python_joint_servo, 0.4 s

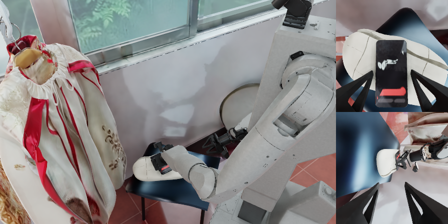R joints 17 -35 41 95 73 -4 -1, 335 -84 170, 69 52 -51, 40 32 86, 60. L joints 22 23 -60 -62 43 34 -7, 546 57 82, 37 -24 -90, -54 -84 0, 89. Camera 78 891 1301, 35 -67 -66, -89 -46 0
right.servo_j([0.304, -0.617, 0.711, 1.652, 1.282, -0.073, -0.018])
right.gripper.move(0.060)
left.servo_j([0.389, 0.394, -1.046, -1.081, 0.744, 0.587, -0.114])
left.gripper.move(0.089)

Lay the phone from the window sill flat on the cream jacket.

left.servo_j([0.365, 0.450, -1.013, -1.234, 0.778, 0.672, -0.177])
left.gripper.move(0.090)
